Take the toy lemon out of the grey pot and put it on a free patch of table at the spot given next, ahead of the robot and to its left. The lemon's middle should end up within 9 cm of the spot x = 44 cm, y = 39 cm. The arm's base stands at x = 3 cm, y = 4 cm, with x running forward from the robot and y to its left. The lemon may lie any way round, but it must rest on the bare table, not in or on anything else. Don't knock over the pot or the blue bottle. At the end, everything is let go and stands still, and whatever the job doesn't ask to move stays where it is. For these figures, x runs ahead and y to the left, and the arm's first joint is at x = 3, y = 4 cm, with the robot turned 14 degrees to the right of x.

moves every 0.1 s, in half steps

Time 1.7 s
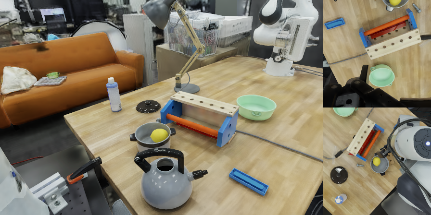C529 R499491371518597516450495587087e393437287

R497526504498498502494
R495552509496496502494
R492580513497496504500
R494594517496494502500
R494596517496494502500
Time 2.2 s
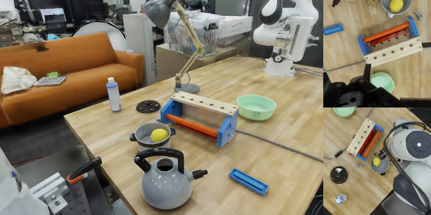C529 R497501372515598513449496586081e394436288

R492596519496494502500
R492594519497494504500
R492592519499492504500
R492594519499492504500
R493594521499492504500
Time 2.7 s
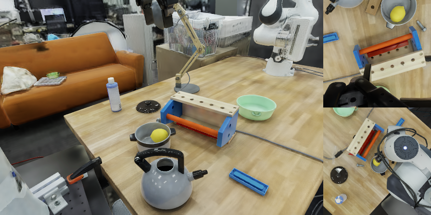C529 R496520375512599510446498584081e399434291

R491594521499492504500
R491594521499492504500
R491594523499492504500
R491594521499492504500
R491594523499492504500
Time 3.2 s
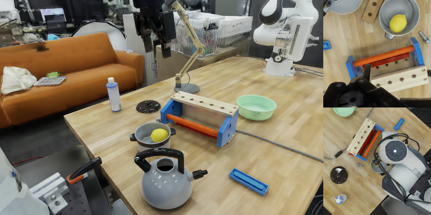C529 R494537377509599507443499582081e406432296

R491596523499492506500
R493594523499492506500
R493596523499492506500
R493596523499492506500
R493596523499492504500
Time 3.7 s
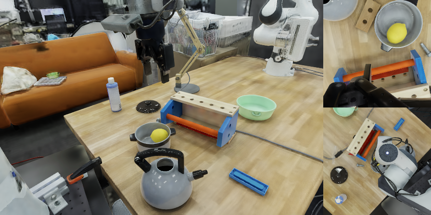C529 R492555380505600504440499580081e415431304

R493596523497492504500
R493598521497492504500
R495596521497492504500
R498592518496492502500
R500582518496494502500
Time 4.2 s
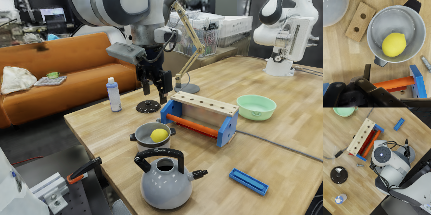C529 R489573382501600502437499578081e427432314

R502568518496494502500
R504548518
R506536519
R506530519
R506526517
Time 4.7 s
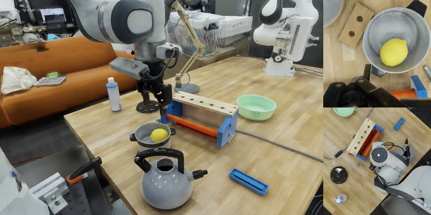C529 R488582383499600500435499576081e435435320

R506522515
R506520515500500498500
R506514513
R506512513
R506514513
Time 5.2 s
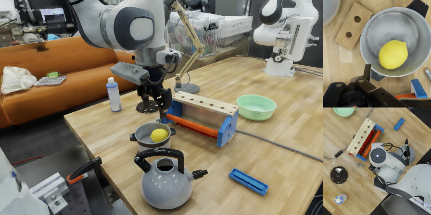C529 R488585384499600500435499576081e438436322

R506514513
R507510511
R507506511
R507502509
R509500509
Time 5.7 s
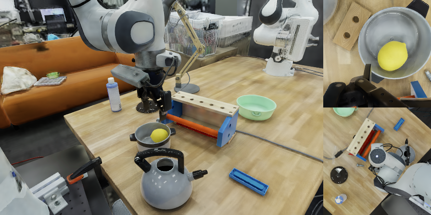C529 R488587385498600499435499576081e439437324

R509498509
R509498509
R507500507
R505500505
hold
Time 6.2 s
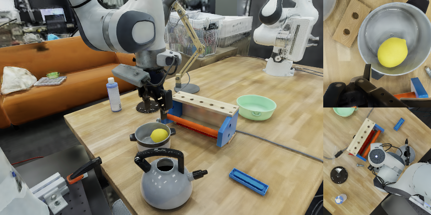C529 R489587386500600500435500576081e440437324

hold
hold
hold
hold
R499530494500502500484
R499560492500506500484
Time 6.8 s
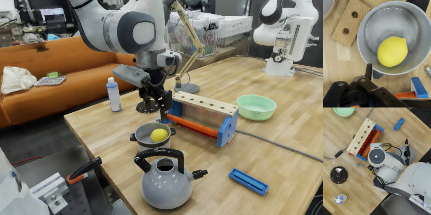C529 R489588386500600500435500576073e441438325

R499572488500508502487
R497584488498506502500
R497578490
R500568496
R502544502
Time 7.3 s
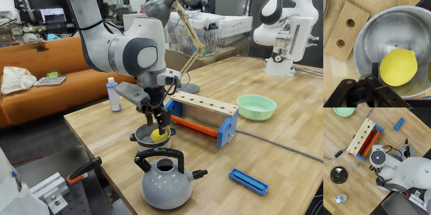C529 R488602384499600500437500578065e449443331

R506534503
R509528505
R508526503
R508526503
R506522501
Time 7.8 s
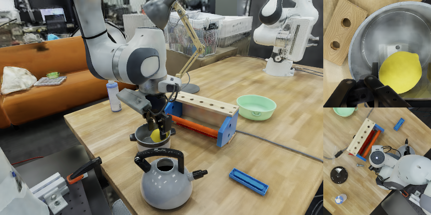C529 R488607385499600500438500578065e453447335

R508520501
R508518501
R508518503
R508516501
R506512501
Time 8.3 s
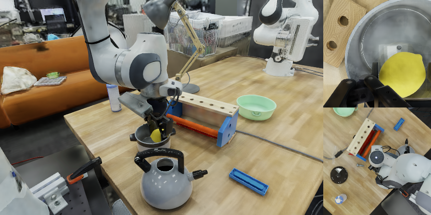C529 R489610386499600500438500578065e455449337

R506506499
R504502500
R504500498
R504498498500500500460
R504500498500500500460
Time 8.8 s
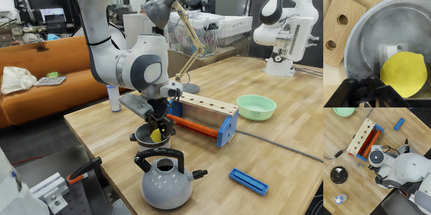C529 R490611386499600500438500578058e455449338

R502500498500500500460
R502500498500500500460
R500500496500500500460
R500500496500500500460
R500500498500500500460
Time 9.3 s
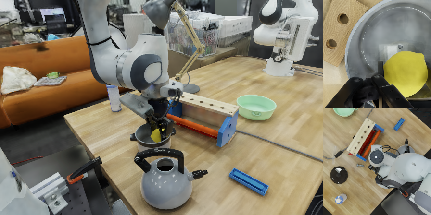C529 R490610386499600500438500578053e455449337

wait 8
R493478495
R489456491
R484414488
R480376484
R469344490
R459328497498496500490
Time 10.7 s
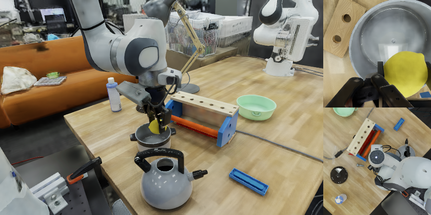C529 R488598387500600501438499579053e448443331

R439358510498490500490
R422394522498486500490
R411432529498484502490
R428460519498488502490
R429480525498488502490
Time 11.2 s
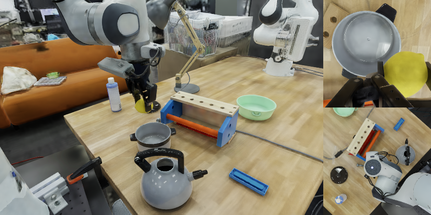C529 R477583393501600501432500573053e433435323

R429490531496488502490
R420496540496486502490
R434496534496490502490
R432500539496490502490
R433504545496490502490
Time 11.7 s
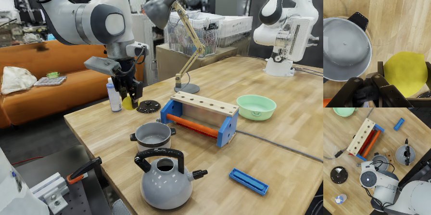C529 R465583399500600501425499567053e431435324

R428508553496488502490
R441506548496490502490
R440508550498490500490
R438510554498488500490
R429512561498486500490
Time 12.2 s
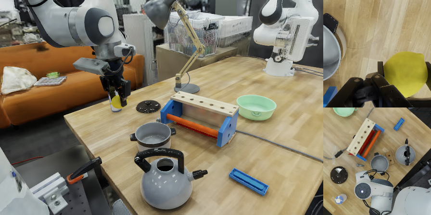C529 R453585407500600500420500560053e431437328

R442510554498490502490
R438512556498490502490
R439514558498488500490
R429518563498486500490
R440514554498490500490
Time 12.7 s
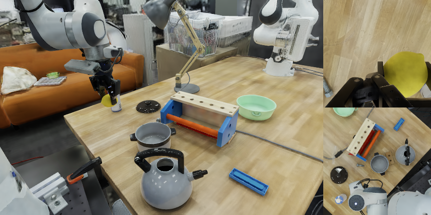C529 R441587416500600501415500552053e432439335

R440524554498490502490
R440530554498488500490
R437538558498486500490
R448534551498490500490
R456548548
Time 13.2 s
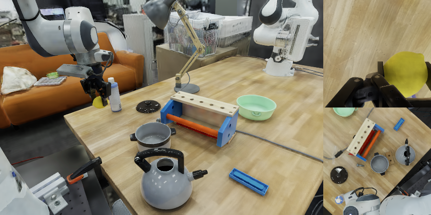C529 R429593423500600500411500545053e433444343

R465556545
R471560542
R478560535
R485554528
R493546523
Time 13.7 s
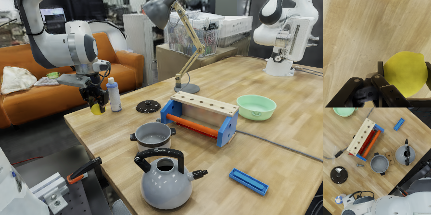C529 R424603426499600499410500544053e434451352

R498536520
R500528518
R500522518
R500518516
R498516516
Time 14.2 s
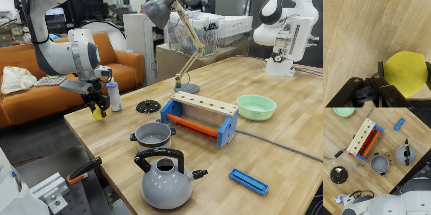C529 R424609427499600499410500544053e435454356

R498514516
R498514516
R500510514
R500506514
R500502514
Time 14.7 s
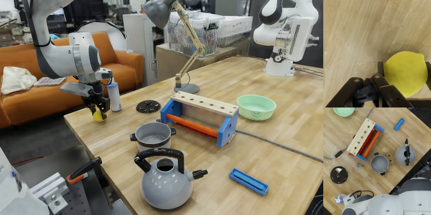C529 R424611427499600499410500544053e435456358

R500500514
R500500514
R500500514
R499500512
R499500508
hold
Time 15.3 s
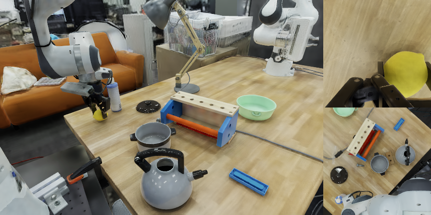C529 R424611429500600500411500545053e435456358

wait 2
R501500496
R501500496
R501500496
R501500496
R501500496
R501500496
R501500496
R501500496
R501500496
R501500496
R501500496
R501500496
R501500496
R501500496
R501500496500498500522
R501500496500498500522
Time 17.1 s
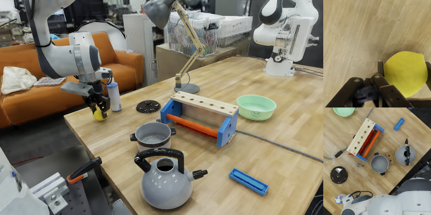C529 R424611429500600500411500545056e435457358

R501500496500498500522
R500498500500500502515
R497496504502500502507
R497494506
R497494506
R497494506
R497494506
R497494506
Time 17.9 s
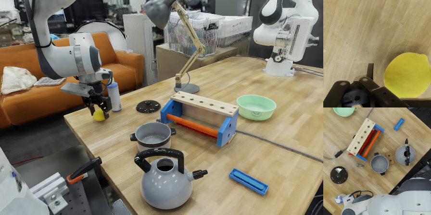C529 R424612428500600499411500545075e435456358

R497494506
R499496504
R500482502500498500512
R500468500500498500512
R500438500498500500509
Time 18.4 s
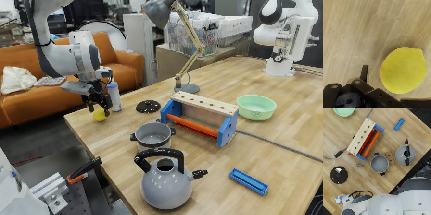C529 R424609430499600501410499544087e435455357

R501416494
R502386486
R503368479
R503376475
R504392471
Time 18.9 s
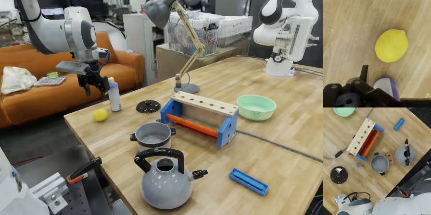C529 R424590432498600501411498545087e433446347

R502434469
R501468472
R501492474
R499502478
R500504482
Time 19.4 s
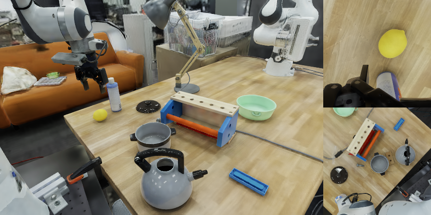C529 R424584430500600501410499544087e430442341

R498502486
R499500490
R499498494
R500496496
R500496498
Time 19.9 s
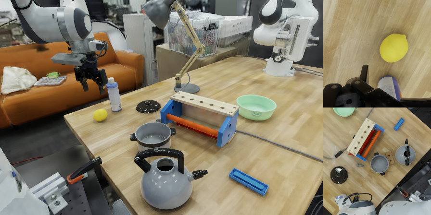C529 R424584429499600499411500545087e430442341

hold
hold
hold
hold
hold
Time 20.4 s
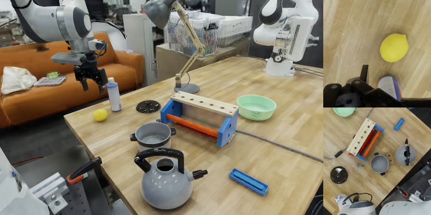C529 R424583429499600499411500545087e430442340

hold
hold
hold
hold
hold
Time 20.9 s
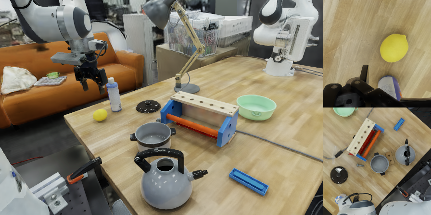C529 R424584429499600499411500545087e430442340

hold
hold
hold
hold
hold
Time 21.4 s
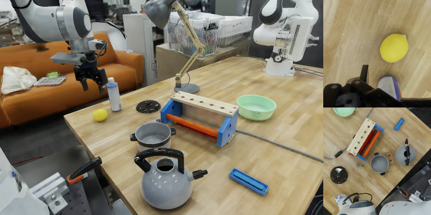C529 R424584429499600499411500545087e430442340

done
